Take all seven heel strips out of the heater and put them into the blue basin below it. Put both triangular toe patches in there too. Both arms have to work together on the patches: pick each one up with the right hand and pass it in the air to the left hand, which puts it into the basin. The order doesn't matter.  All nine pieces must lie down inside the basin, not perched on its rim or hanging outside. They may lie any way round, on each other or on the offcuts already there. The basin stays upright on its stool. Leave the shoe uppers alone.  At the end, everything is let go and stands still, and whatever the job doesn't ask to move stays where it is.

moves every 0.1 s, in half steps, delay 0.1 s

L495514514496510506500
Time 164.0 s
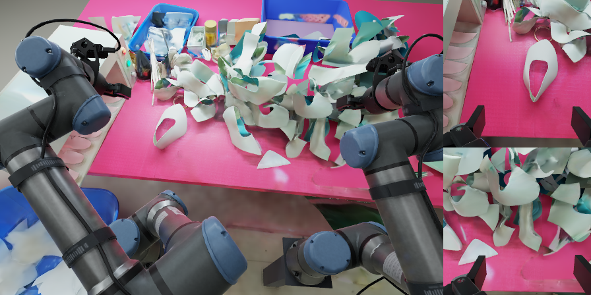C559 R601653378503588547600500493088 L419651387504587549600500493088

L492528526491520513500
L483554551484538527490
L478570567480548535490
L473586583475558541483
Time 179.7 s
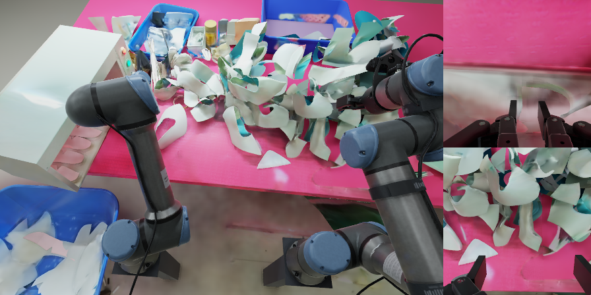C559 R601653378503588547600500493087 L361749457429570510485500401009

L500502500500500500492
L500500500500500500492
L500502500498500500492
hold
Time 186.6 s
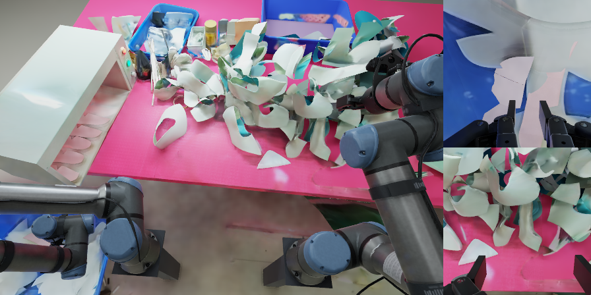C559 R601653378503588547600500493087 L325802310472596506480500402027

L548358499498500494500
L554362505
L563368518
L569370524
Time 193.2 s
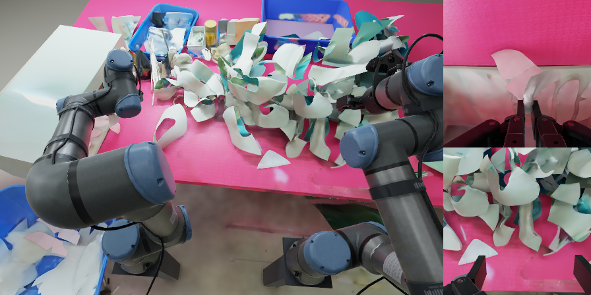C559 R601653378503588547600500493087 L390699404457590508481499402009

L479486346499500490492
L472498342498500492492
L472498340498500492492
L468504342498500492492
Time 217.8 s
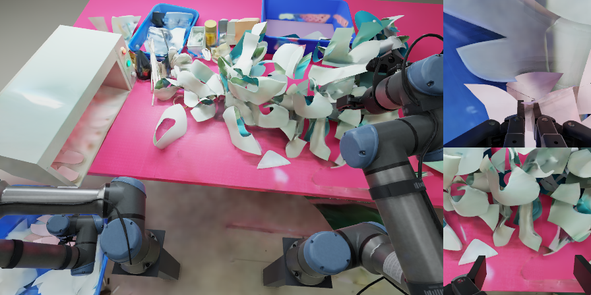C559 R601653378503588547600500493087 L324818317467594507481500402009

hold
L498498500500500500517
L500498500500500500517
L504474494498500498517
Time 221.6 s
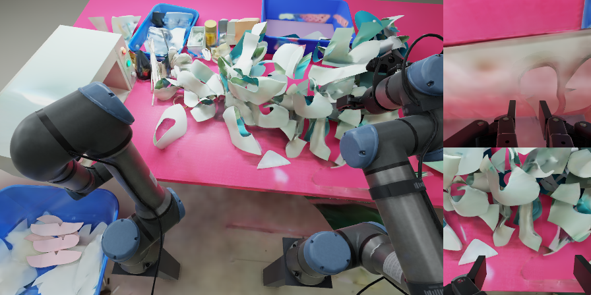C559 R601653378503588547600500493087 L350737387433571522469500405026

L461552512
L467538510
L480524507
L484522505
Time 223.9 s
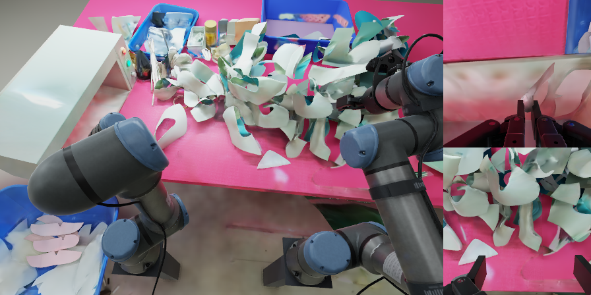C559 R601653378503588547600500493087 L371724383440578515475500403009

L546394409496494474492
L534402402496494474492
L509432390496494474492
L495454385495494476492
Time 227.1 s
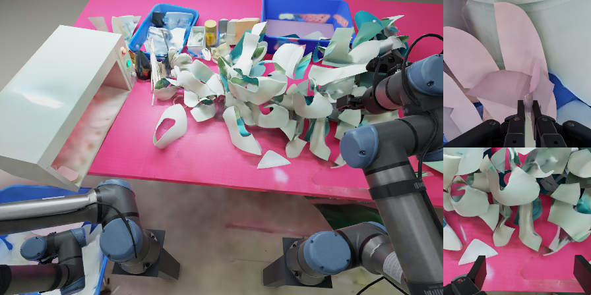C559 R601653378503588547600500493087 L319813293466594506481500402009

L516536495
L508516496
hold
hold
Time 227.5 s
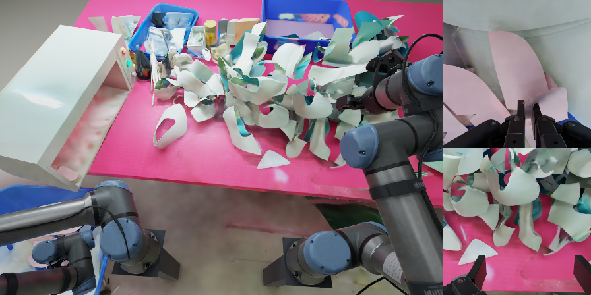C559 R601653378503588547600500493087 L321817292466594506481500402009

hold
hold
L500498500500500500518
L500498500500500500518
L506474508500500498518
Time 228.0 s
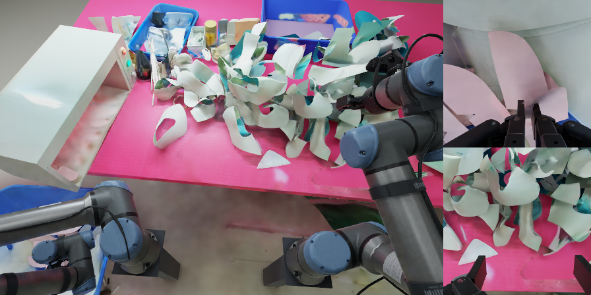C559 R601653378503588547600500493087 L321817292466594506481500402014

L511452517500500496507
L520414529498500492500
L526396536499500490500
L532380542497500490500
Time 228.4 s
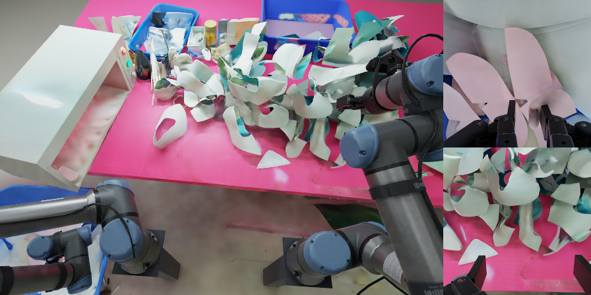C559 R601653378503588547600500493087 L324804296471595506481500402027

L534382542498500492500
L537386542498500494500
L541388543498500496500
L547390543
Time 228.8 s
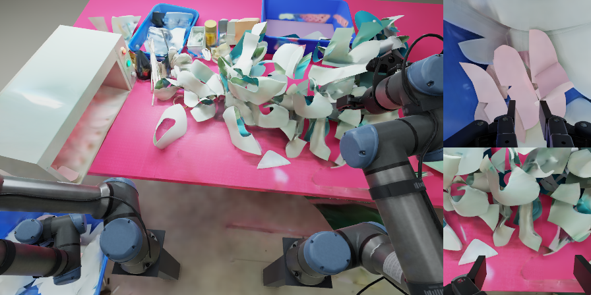C559 R601653378503588547600500493087 L330786303475597505481500402027

L553392543
L559396546
L561400546500500502500
L567404548502500506500
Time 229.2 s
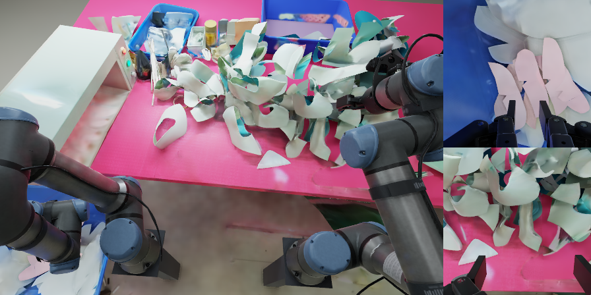C559 R601653378503588547600500493087 L340766311475597505481500402027

L571406546502500508500
L577408549501500510500
L577408549501500510500
L577414553501500512500
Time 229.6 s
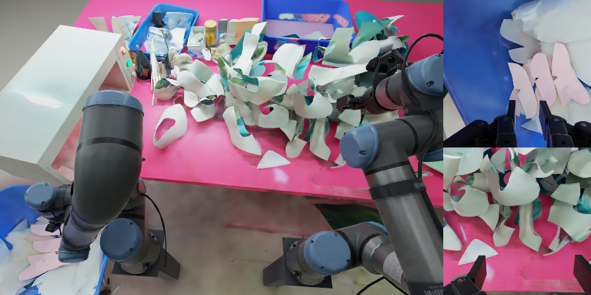C559 R601653378503588547600500493087 L353749320471595506481500402027

L573416557503500512500
L566428564503500514500
L558434570503500518500
L545456587505500524500
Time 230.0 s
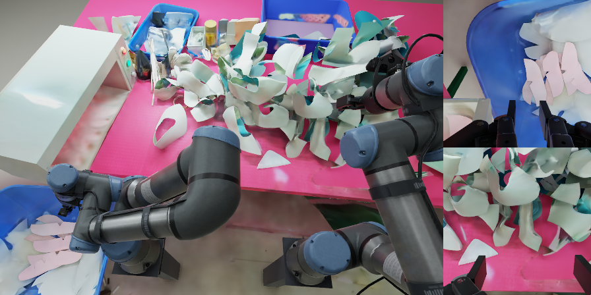C559 R601653378503588547600500493087 L366735331463593507481500402027

L532470600506500530500
L507496611506496534500
L489510612506492536500
L458520602504486534500
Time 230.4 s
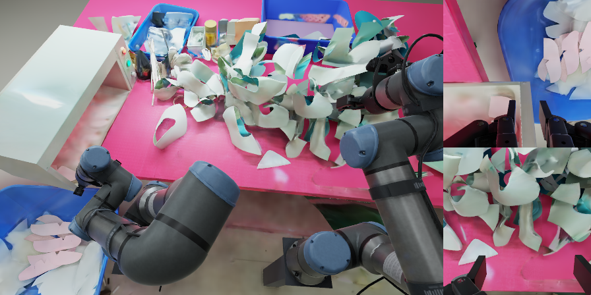C559 R601653378503588547600500493087 L370730349445583510482500402027

L438518594504482534500
L432514568502482526500
L443512553503484520500
L466504524501492510500
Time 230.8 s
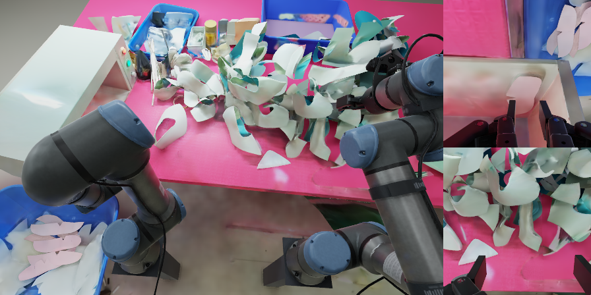C559 R601653378503588547600500493087 L360733364429570505492499400027

L485504511
hold
hold
hold
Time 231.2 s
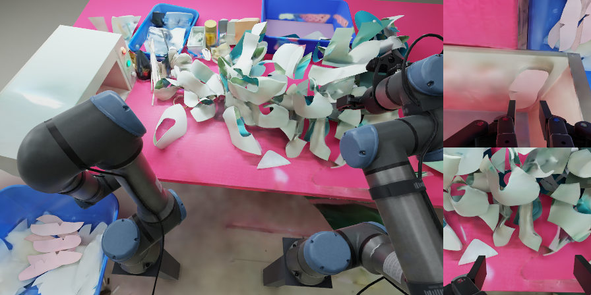C559 R601653378503588547600500493087 L357733367427568504495500400027

hold
L488518501
L476536503
L460554502
L456558503
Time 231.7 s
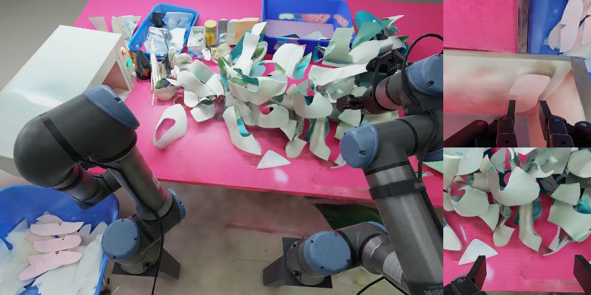C559 R601653378503588547600500493087 L355737367427568504495500400027

L458548501
L466536502
L476524501
L482522503
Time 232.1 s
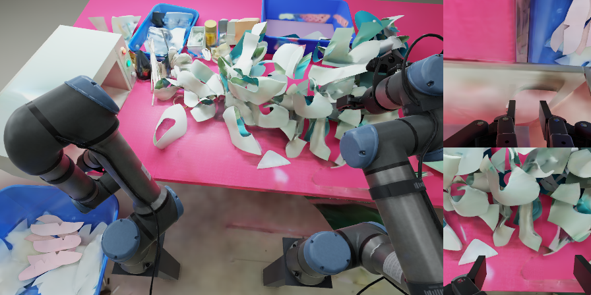C559 R601653378503588547600500493087 L348746367427568503495500400027

L492516502
L496514502
L500508500500500500474
L500504500500500500473
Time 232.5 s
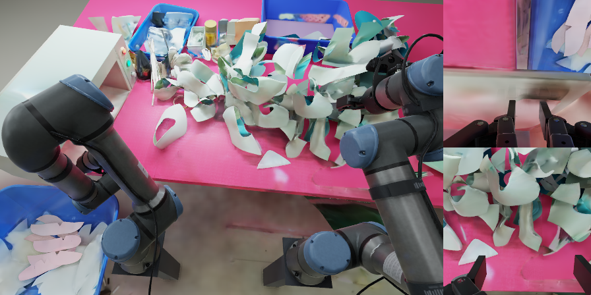C559 R601653378503588547600500493087 L346749367427568503495500400026

L500500500500500500476
L500500500500500500489
L500500500500500500489
L500500500500500500489
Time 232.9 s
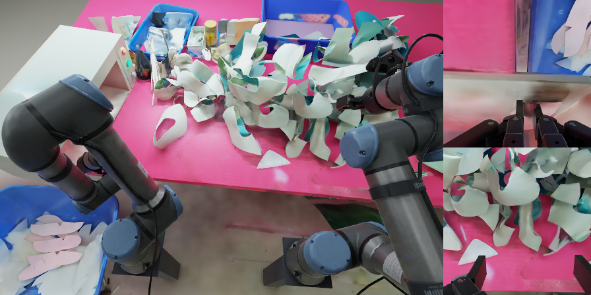C559 R601653378503588547600500493087 L346749367427568503495499400011

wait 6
L512482503
L526464506
L546442503500500498490
L558436500500502494490
L583418487501506488490
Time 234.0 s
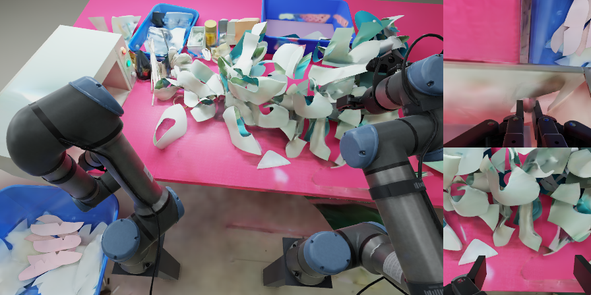C559 R601653378503588547600500493087 L353741367428570503494499400011

L603408480499510482490
L602390464499512476490
L589384453498512474490
L562376436498510472490
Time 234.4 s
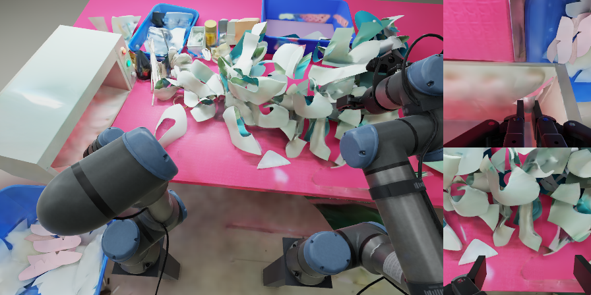C559 R601653378503588547600500493087 L369726363437578507489499401010

L550376429496510472490
L523400415496508470490
L507426410496508470490
L476480398496504470490
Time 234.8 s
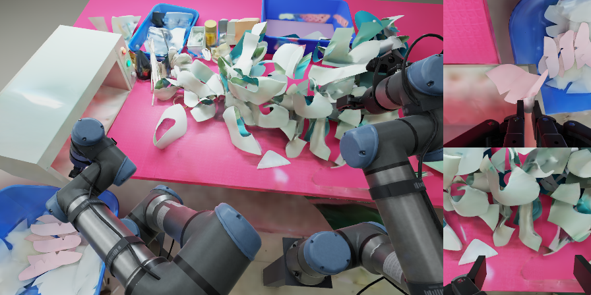C559 R601653378503588547600500493087 L377706349454588508482499402010

L458512393496502472490
L432554396495500476490
L420572403497500480490
R490514503498512504460 L404588424499500488490
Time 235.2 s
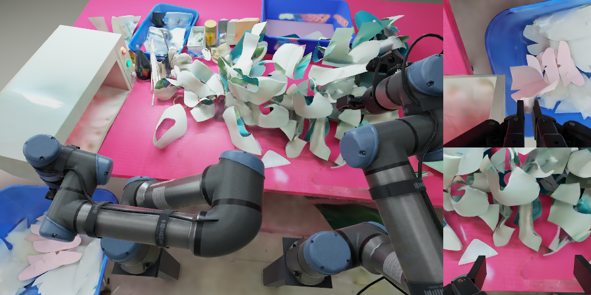C559 R601653378503588547600500493087 L368709330469595506481500402010

R482530507498524506460 L398592438498500492490
R461560514493548512460 L388596457
R451580517491562515460 L382600465500500500490
R441594522489576519460 L377602474502500504490
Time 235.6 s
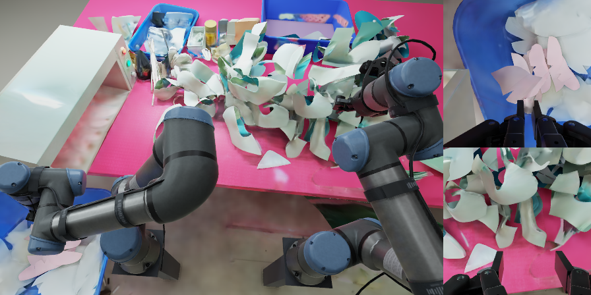C559 R597659379508589544596505474050 L349725319474596505481500402010

R441596522489578521460 L377602476502500506490
R439598522489580521470 L377602478
R437598522491578521485 L375600478502500506490
R437598522491578519495 L379600479
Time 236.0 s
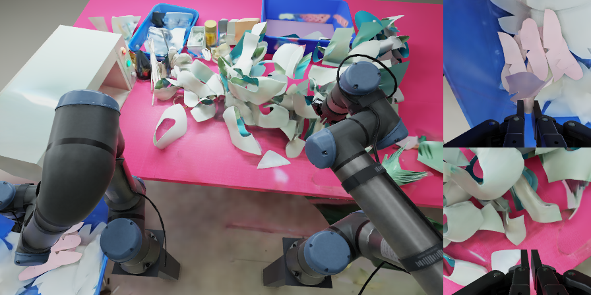C559 R584679384515594530566513426000 L323746315470595505481500402010

R435598522489578519500 L383602479502500506491
R437598522489580519500 L411606481
R435598522489580521500 L435610482502500504491
R437598522491580521500 L475610486
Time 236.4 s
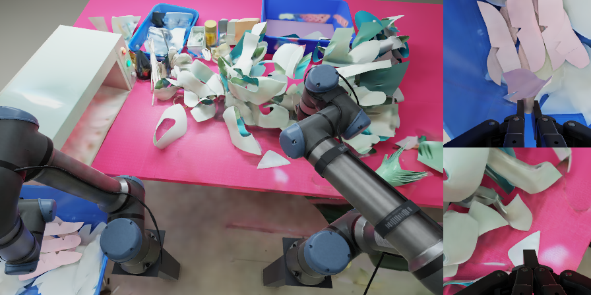C559 R574694388515597518527514405000 L307763311468594506481500402010

R437598522489578521500 L495610488
R439598522489578519500 L529614492
R439598520489576519500 L545620491
R449598517493564516500 L559622492
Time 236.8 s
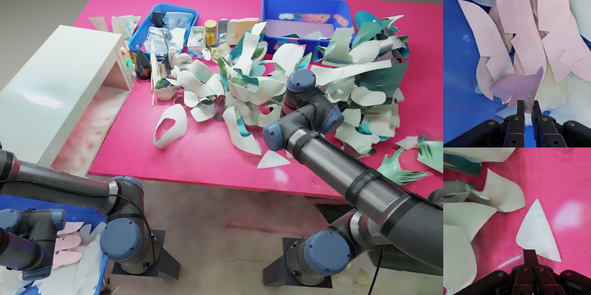C559 R561714392507600504470506405000 L309786309467594507481500402010

R459600514493550514500 L559622492
R475600509496532508500 L560620494
R484598507496522506500 L559620494
R494584502498510502500 L548598495
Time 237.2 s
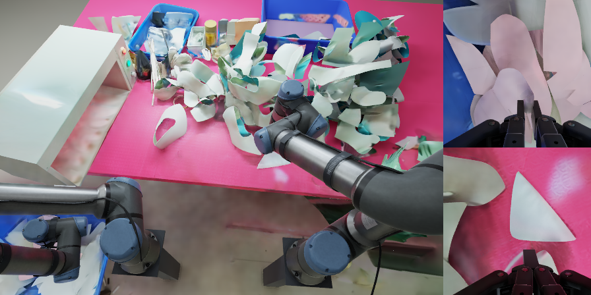C559 R555730394501600501448501414000 L318805308467594507481500402010

R496570502 L536576496
R500538498 L518536499
R500518500 L508516498
hold
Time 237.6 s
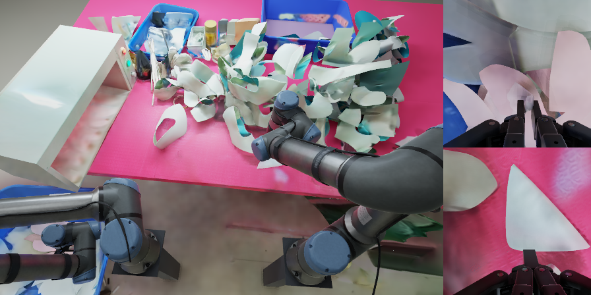C559 R555741394500600500446500416000 L324817307467594507481500402010

hold
hold
hold
R504502508500488500500 L498498500500500502517
R507506516500476500500 L498498500500500502517
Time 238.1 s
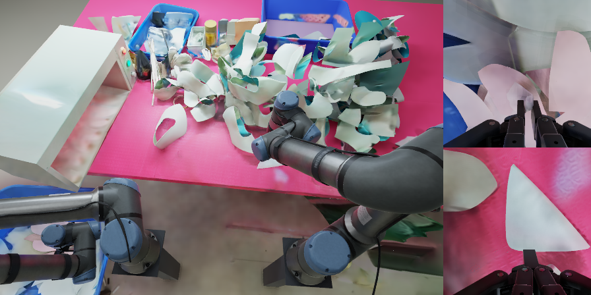C559 R555741394500600500446500416000 L324817307467594507481500402009

R512508527500464500500 L502474498502502494517
R514510531500460500500 L506450496507502488506
R514512533500458500500 L504400492513504479500
R514514531500458500500 L507376490520504473500
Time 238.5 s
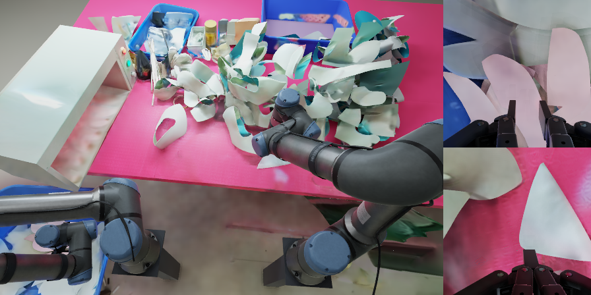C559 R557743399500600500466500406000 L325812306472595510480504402026

R511520523500468500500 L505352486522506469500
R509524517500476500500 L507354486522504469500
R504534508500490500500 L505354486522506469500
R502538504 L505356486522504469500
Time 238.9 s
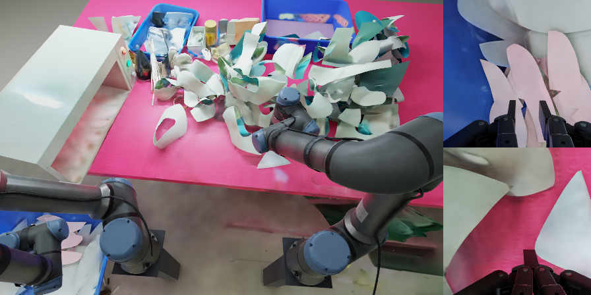C559 R558746403500600500484500401000 L326787305491597523480521404026

R500536500 L503384488515504477500
R502530500 L503414490511502483500
R500518496 L502460496504502492500
R500500500 L500500500500500500500
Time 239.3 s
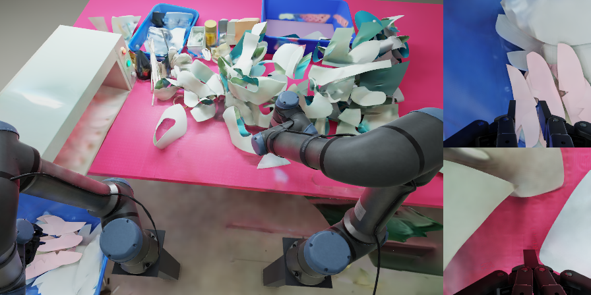C559 R559751403500600500485500401000 L327766303507594533482534408026

R500500500 L500500500500500500500
R502496508
R502496508 L498486496
R502496508
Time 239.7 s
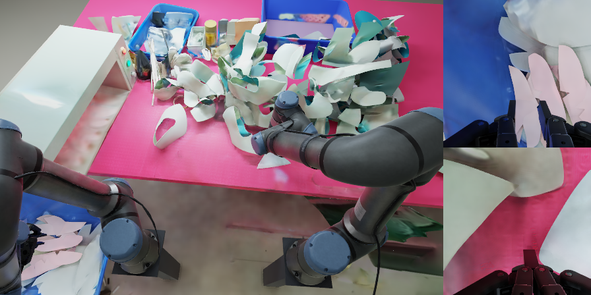C559 R559751403500600499485499401000 L328766303507594534482534408026

R501496510
R501498510
R502500506
R502500508
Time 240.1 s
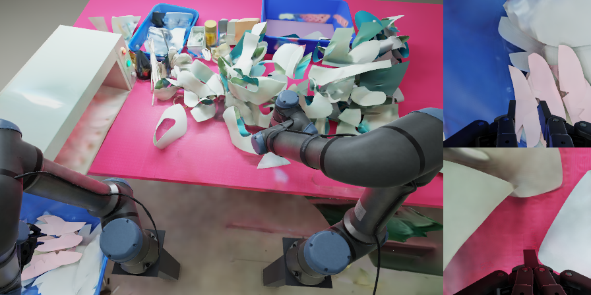C559 R558750403500600499485499401000 L327766303507594533482534408026

R502500504
R501504510
R502502504
R500504508
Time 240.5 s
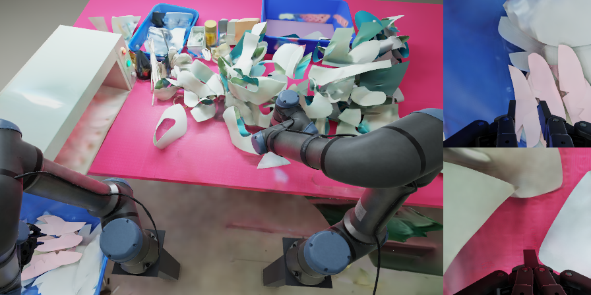C559 R559750403500600499485499401000 L327766302507594533482534408026

R502502506
R502502504
R500502506
R500502504
